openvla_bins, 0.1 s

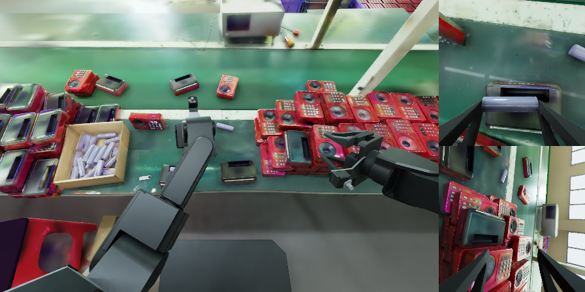R 261 1 470, -48 -37 79, -10 -88 -47, 57. L -84 -25 635, -20 9 97, 97 -9 21, 65. Base. Camera 605, 0 -50 -86

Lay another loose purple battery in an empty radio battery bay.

128 128 128 128 128 128 147 130 128 128 128 129 128 60 128 128 128
